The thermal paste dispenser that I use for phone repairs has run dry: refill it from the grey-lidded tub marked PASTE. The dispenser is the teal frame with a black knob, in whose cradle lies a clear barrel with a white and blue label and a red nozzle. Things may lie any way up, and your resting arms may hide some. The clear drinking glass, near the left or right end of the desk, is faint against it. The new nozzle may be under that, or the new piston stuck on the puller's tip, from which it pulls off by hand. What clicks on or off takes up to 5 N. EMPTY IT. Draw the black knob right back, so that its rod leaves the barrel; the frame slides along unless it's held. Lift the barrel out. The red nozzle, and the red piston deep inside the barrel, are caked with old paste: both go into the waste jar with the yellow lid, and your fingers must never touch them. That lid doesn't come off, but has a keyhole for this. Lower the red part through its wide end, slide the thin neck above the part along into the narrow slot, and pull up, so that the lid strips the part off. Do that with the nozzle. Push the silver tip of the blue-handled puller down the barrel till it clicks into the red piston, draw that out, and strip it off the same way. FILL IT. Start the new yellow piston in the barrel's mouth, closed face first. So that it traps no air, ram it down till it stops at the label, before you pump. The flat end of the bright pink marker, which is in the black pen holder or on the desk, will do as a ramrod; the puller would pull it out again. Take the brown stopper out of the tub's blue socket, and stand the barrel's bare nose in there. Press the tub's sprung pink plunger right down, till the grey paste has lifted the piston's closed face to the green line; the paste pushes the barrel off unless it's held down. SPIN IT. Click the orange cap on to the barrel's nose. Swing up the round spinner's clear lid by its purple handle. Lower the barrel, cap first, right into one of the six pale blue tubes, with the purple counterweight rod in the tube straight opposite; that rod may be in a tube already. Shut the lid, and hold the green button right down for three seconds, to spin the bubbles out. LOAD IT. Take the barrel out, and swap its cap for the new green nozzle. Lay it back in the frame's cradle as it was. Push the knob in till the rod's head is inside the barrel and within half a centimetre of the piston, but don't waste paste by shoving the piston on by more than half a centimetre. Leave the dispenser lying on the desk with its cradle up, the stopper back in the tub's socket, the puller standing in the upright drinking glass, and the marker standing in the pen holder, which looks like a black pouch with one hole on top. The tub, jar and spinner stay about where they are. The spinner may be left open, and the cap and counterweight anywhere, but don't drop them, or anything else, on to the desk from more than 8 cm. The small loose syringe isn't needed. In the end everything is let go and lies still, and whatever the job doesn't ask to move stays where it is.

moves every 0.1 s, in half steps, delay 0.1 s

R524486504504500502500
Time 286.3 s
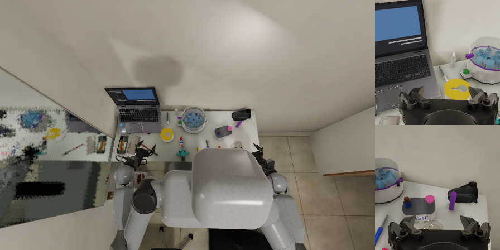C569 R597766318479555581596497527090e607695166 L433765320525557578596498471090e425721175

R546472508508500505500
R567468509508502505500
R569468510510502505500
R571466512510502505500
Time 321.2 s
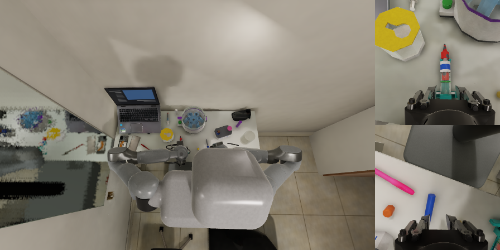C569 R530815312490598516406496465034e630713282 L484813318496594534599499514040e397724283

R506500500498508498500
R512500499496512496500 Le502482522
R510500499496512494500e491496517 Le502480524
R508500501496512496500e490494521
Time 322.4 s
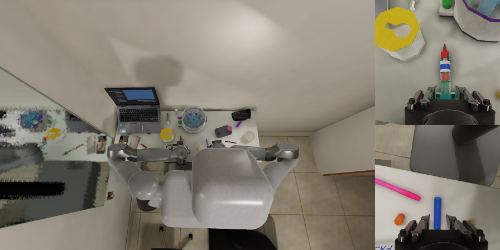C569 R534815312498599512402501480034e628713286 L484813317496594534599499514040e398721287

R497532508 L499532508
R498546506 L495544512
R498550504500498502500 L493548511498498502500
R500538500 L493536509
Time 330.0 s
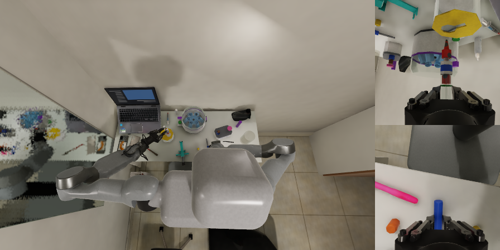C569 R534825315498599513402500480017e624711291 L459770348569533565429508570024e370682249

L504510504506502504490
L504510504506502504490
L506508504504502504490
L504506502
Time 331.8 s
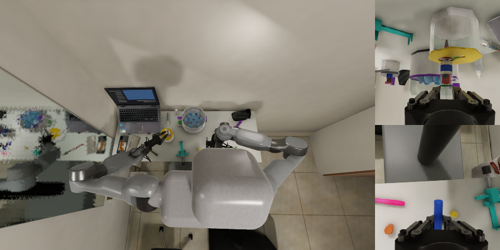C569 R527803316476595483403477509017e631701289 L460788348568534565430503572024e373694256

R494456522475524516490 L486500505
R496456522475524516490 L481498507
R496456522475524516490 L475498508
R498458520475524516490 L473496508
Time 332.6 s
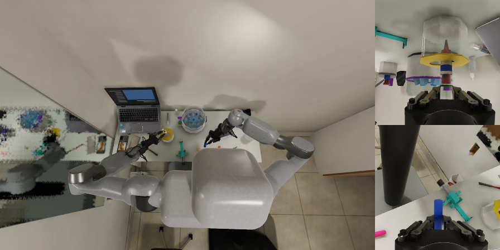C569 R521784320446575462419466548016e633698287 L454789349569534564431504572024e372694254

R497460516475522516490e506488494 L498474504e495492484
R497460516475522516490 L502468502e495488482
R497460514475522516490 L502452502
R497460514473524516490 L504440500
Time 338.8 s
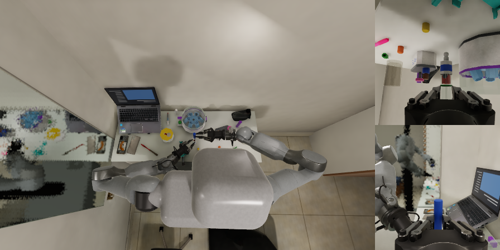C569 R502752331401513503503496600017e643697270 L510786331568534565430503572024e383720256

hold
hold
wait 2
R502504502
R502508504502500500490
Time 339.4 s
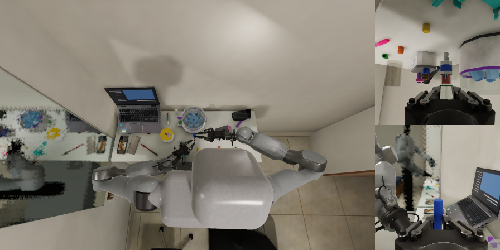C569 R502752331401513503503496600017e643697270 L510786331568534565430503572024e384721256

R502512504
R502516500
R502516500
R502512500
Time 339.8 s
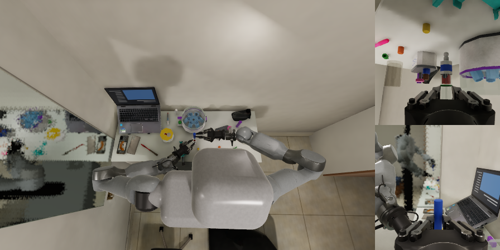C569 R502753331401513503502495600017e642697270 L510787331568534565430503572024e384721256

R502510500
R502512500
R502516500
R500512500
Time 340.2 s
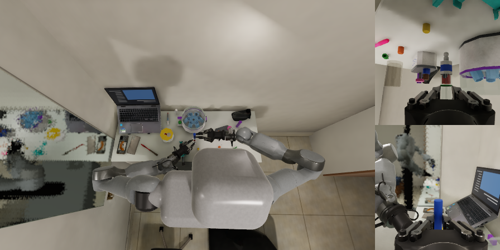C569 R502755331401513503502495600017e642698271 L510787331568534565430503572024e384721256

R500512500
R502514500
R502516500
R502512500
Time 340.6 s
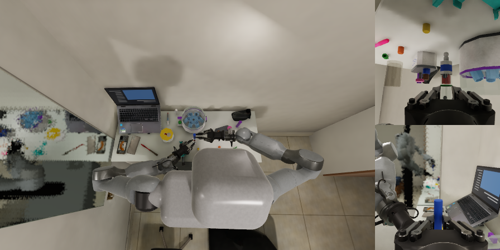C569 R502757331401513503502495600017e642699271 L510787331568534565430503572024e384721256

R502510500
R502514502
R502516500
R500512500
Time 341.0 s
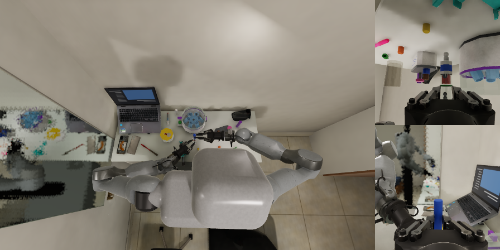C569 R502759331401513503503495600017e641699272 L510787331568534565430503572024e384721256

R500512500
R502514500
R502512500
R502512500
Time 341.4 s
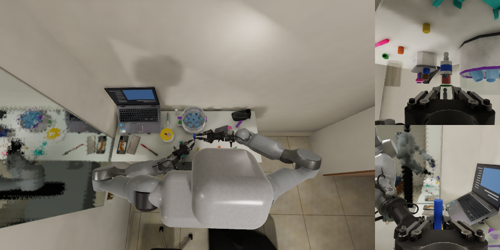C569 R502761331401513503502495600017e641700272 L510787331568534565430503572024e384721256

R500514500
R500516500
R500516500
R502516502
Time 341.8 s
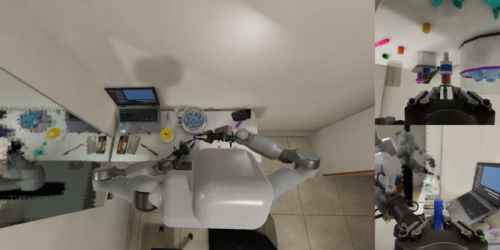C569 R502763331401513503502495600017e640701273 L510787331568534565430503572024e384721256

R502516502
R502516500
R502516500
R504516500
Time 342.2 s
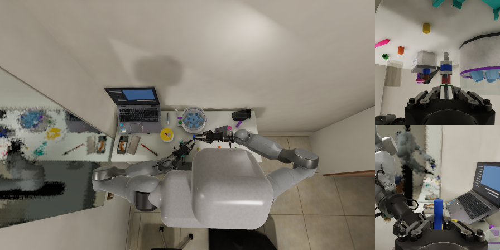C569 R502765331401512503502495600017e640702273 L510787331568534565430503572024e384721256

R504516500
R504518500
R504518500
R504514502
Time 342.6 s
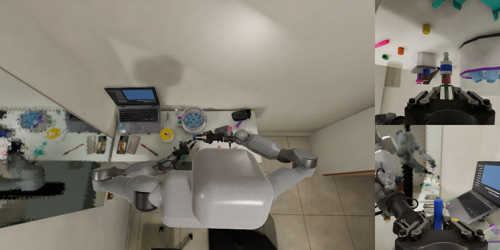C569 R502766331401512503502495600017e639703274 L510787331568534565430503572024e384721256

R504510502
R504508500
R504508500
R504508500
R504508500
R504508500
R504506500
R504496500
R502486500
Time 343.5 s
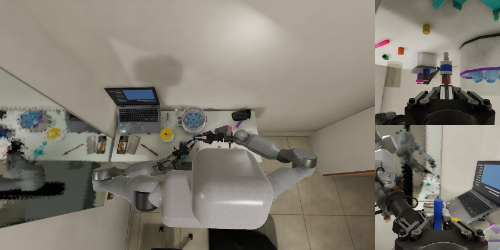C569 R502767331401512503502495600017e639703274 L510787330568534565430503572024e384721256

R502470502
R502458502
R502450502 L496504502
R500448502 L496504502
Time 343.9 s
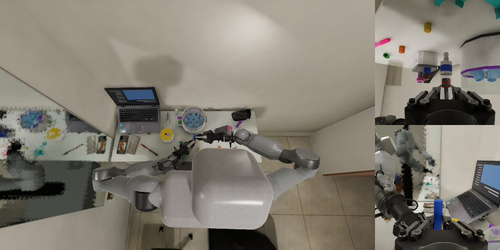C569 R502763331401514503503496600017e641701272 L510786330569533564431504572024e384721256

R500434502 L496504500
R500420500 L498502500
R500440500
R500472502
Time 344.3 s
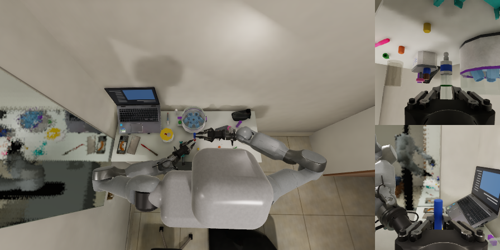C569 R502752331401514503503496600016e643697270 L510786330568534565431503572024e384721256

R500492500
R498492500 L482502478498500504490
R498492500 L465502457494502506490
R498492500 L461502439492504505490
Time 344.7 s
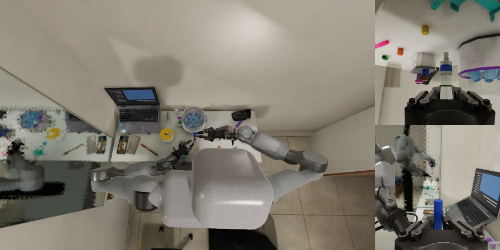C569 R502750331401513503503496600016e643696269 L507787329567536565430502572024e382718255

R500494500 L463498435492504505490
L461496435492504505490
L479496460494502502490
R484504505500502500490 L479498460494502504490
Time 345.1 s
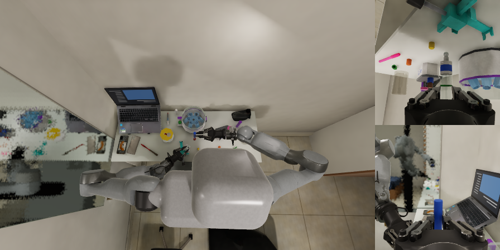C569 R502750331401513503503496600016e643696270 L498788318567542561431503573024e376707251

R469510510500506502490 L470496447492502503490
R459512509 L459498435490502505490
R472510498 L479498458494502504490
R463516507500504500490 L479498460496502504490
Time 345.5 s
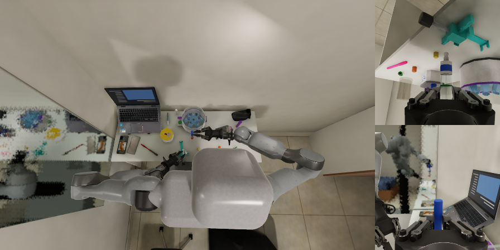C569 R498750334401512506506495600017e641698273 L491788309566548558432504573024e373698248

R449524516500508500490 L468496449494502504490
R433524511498506502490 L457500436490502505490
R456516504 L479498460494502504490
R454516504498504502490 L499498482
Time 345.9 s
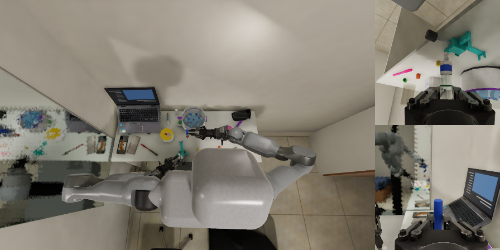C569 R489754337401512511511495599017e637703278 L484788300564553556432504574024e371690246

R442524517500508500490 L506496494
R433526511498506502490 L504498494
R431524511498506502490 L504498494
R431526513498508502490 L504500494
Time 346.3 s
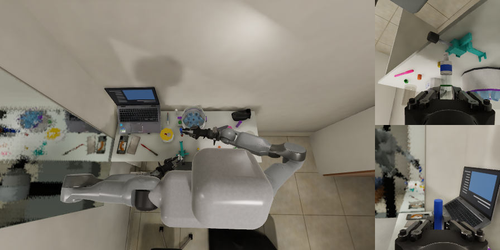C569 R479758342402512517517495598017e631709284 L484788299564553555433504574024e371689246

R431524511500508502490 L504500496
R431526511500506502490
R431524511498506502490
R439522511498506502490
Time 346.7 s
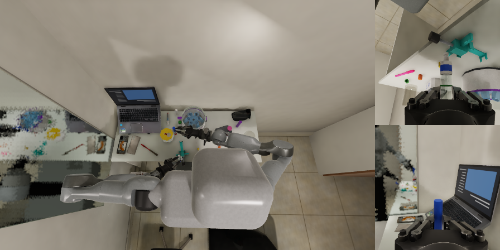C569 R467762346403511524523495597017e622717290 L484788299564553555433505574024e371689246

R456514502
R468518501500502500490
R474522504500504500490
R474522502
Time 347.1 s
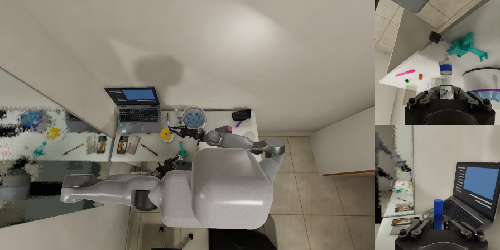C569 R459765349404511527526495596017e615722293 L484788299565553555433505574024e371689246

R478518498
R484514501500502502490
R486512501
R486514497
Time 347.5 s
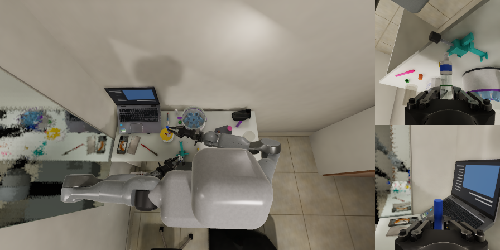C569 R456768350405510528528496596017e612724294 L484788299565553555433505574024e371689246

R488510499
R488510499
R488510499498502500490
R490508497
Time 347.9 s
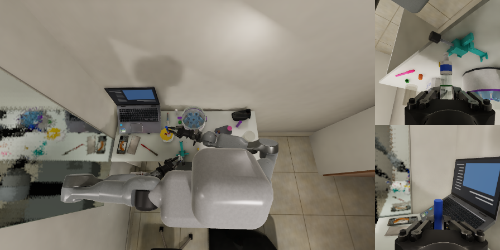C569 R454770350405510529528496596017e610726294 L484788299565553555433505574024e371689246

R494504494
R498504496
R498504496
R498504496
R498504498
hold
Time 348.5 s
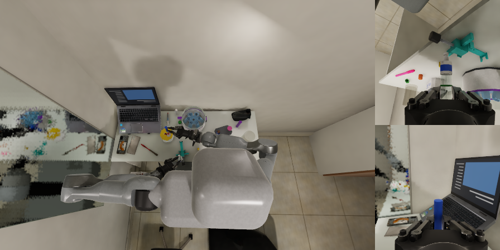C569 R453771350405510529529496596017e609726294 L484788299565553555433505574024e371689246

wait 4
R500512498
R500526496502500498490
R500544496
R498552498
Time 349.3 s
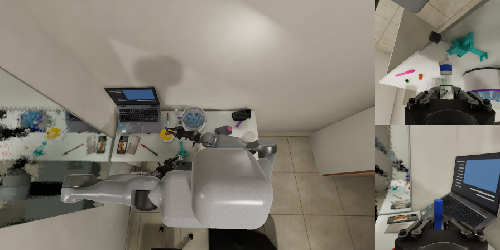C569 R453774350405511529529496596017e608727294 L484788299565553555433505574024e371689246

R498544498
R498530498
R496512500
R492502501
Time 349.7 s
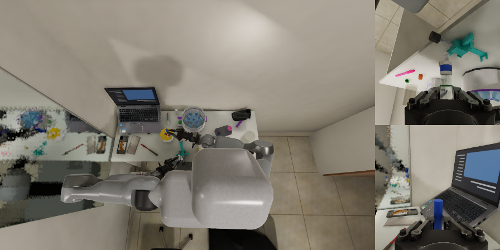C569 R453782350405511529529496596017e606730293 L484788299565553555433505574024e371689246

R486498501
R482498503
R479498506
R475498508
